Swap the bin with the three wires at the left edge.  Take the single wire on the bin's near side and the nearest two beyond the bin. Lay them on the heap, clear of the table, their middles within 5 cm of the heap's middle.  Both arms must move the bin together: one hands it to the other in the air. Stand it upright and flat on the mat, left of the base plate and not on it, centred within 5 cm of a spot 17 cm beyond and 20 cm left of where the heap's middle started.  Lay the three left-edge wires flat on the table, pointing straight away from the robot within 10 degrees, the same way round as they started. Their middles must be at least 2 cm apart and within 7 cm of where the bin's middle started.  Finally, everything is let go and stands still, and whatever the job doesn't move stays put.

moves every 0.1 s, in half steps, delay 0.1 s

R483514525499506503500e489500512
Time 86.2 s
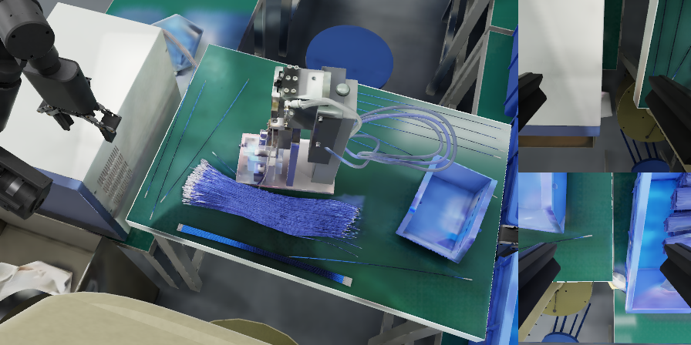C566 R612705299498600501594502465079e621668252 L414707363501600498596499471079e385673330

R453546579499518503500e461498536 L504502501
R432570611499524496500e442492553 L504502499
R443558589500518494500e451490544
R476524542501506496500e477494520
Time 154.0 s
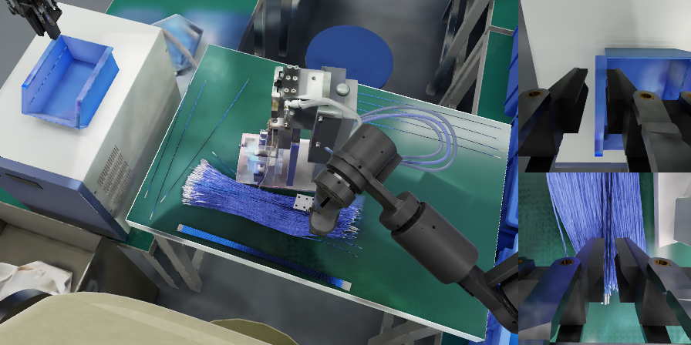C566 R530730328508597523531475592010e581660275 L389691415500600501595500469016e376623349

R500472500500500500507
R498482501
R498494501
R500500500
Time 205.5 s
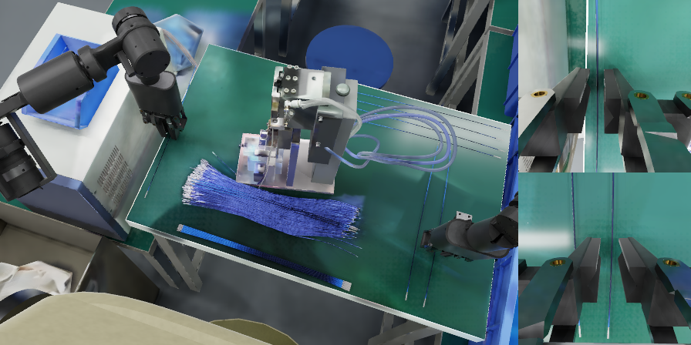C566 R586732312507598519595499469016e633653250 L446737381501600501596499474010e392661339

L499498498500498500494
L499496498
hold
hold
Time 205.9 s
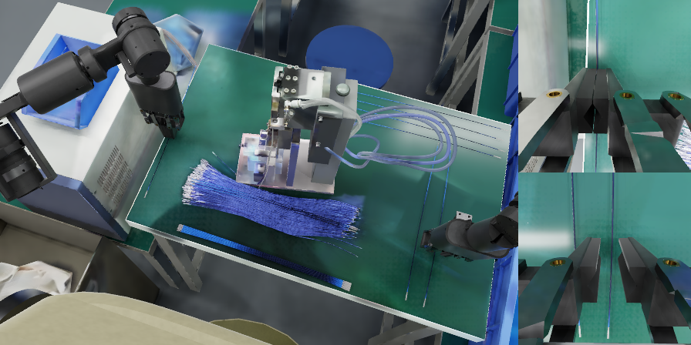C566 R586732312507598519595499469016e633653250 L446737382501600501597499474001e392661339

L500488500
L500476500
L500470500
L501474502
L500476500
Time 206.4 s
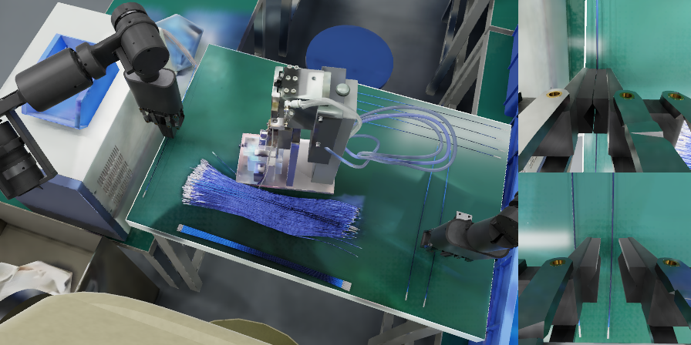C566 R586732312507598519595499469016e633653250 L446733381501600500597499474001e392660340

L500474500501500502500
L500472500
L501480502
L501492502
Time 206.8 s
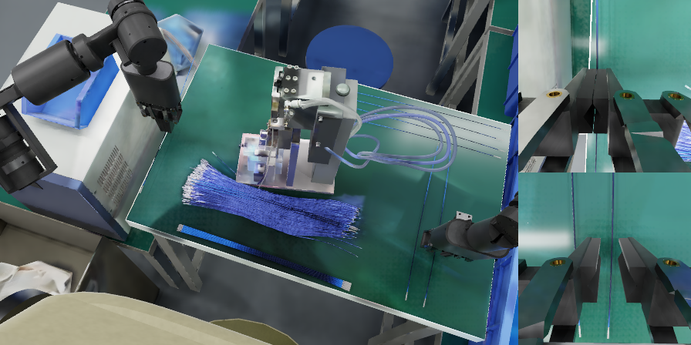C566 R586732312507598519595499469016e633653250 L446728381500600501597500474001e392658341

hold
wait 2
L501500497501498502500e502500499
L506500492501496502500e506502498
L512500485500492500499e508504497
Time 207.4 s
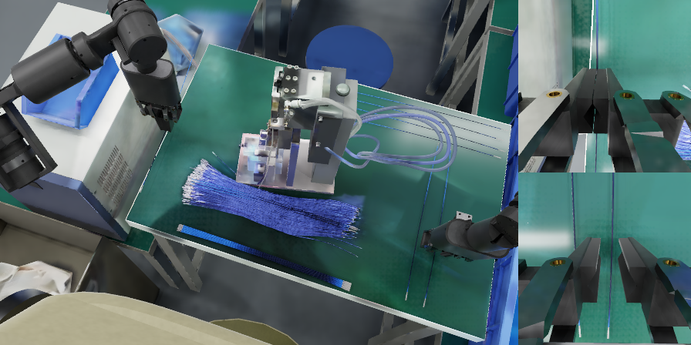C566 R586732312507598519595499469016e633653250 L446727380499600501597501476001e393658341

L518502479498486501499e513506496
L522502472499484503499e520508496
L528502465499482503500e521510493
L533500460499478503500e523510492
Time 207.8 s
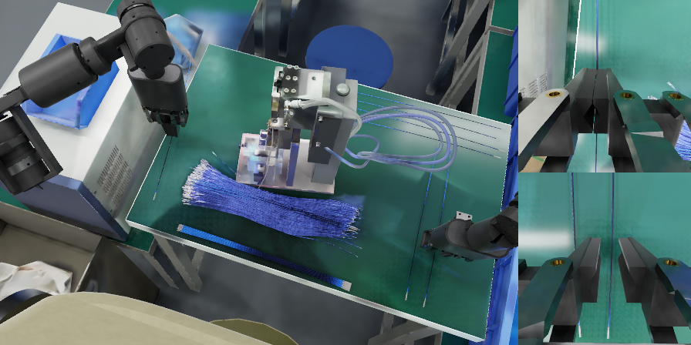C566 R586732312507598519595499469016e633653250 L451727375499600500599501488001e396659340

L535500454501474502499e525512492
L537498452501474502500e526514489
L538498449499472503500e530514488
L539496447501470502500e532514487
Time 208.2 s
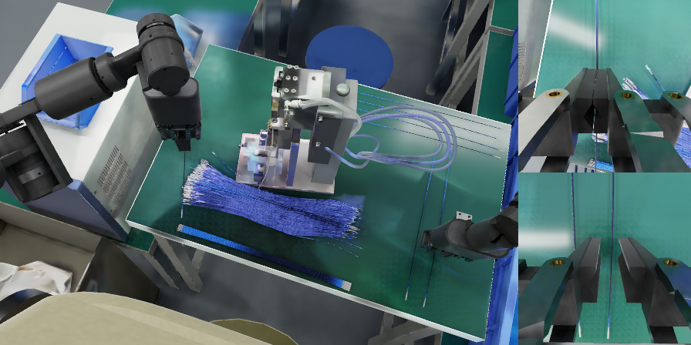C566 R586732312507598519595499469016e633653250 L459727365497600499599503510001e401661338

L539496445501470502500e529514486
L539494445500470500500e531514485
L537492446502470499500e530514484
L535492446503468501500e530512484
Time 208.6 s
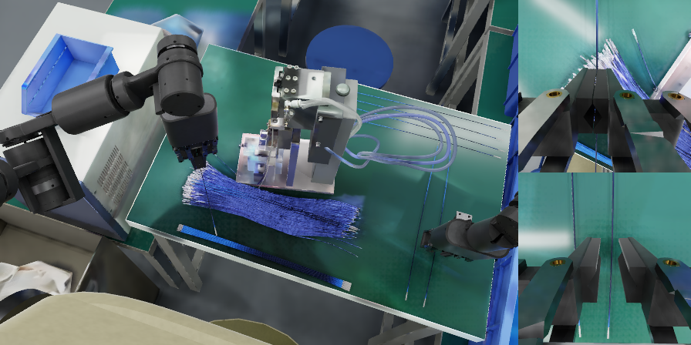C566 R586732312507598519595499469016e633653250 L466725355497600499595503531001e407664336

L533490447500468500500e533510485
L532488449502472499499e528510484
L530488452502472499499e528508484
L527488455501474497499e527508485
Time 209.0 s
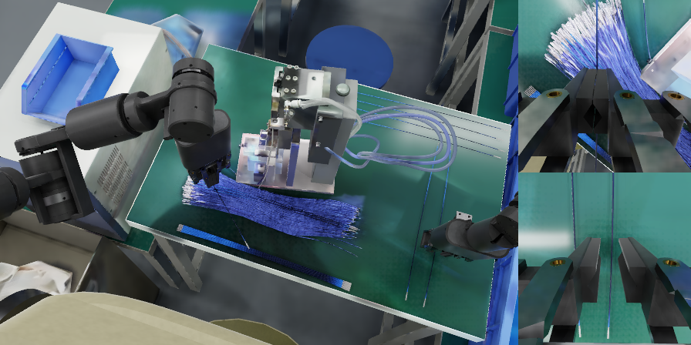C566 R586732312507598519595499469016e633653250 L474723343497600500584502555001e414666332

L523488461501476497499e523508486
L520490464502478499499e521506487
L517492469500482500499e520504489
L513492477500486500499e514502491
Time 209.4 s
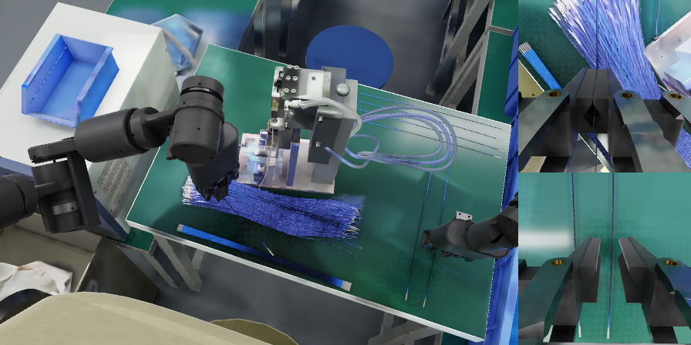C566 R586732312507598519595499469016e633653250 L478721335498600500573501568001e418667330

L509494484502490499499e509502495
L505496490e505502496
L501498496e501502497
hold
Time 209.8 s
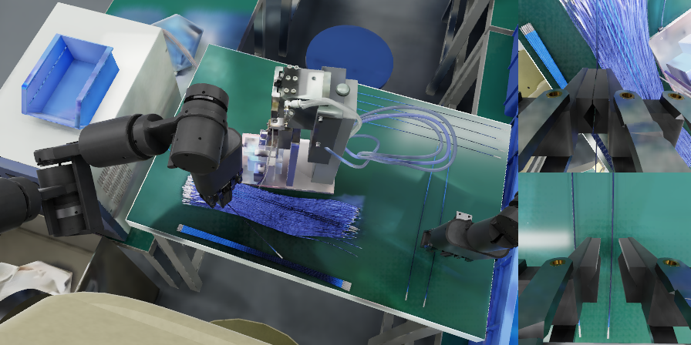C566 R586732312507598519595499469016e633652251 L479720333498600501570500571001e420668329

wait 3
R487498504501496502500e496500506
R450494515499484504500e479498526
R401490527498468507500e456496552
R358482535498454507500e432490575
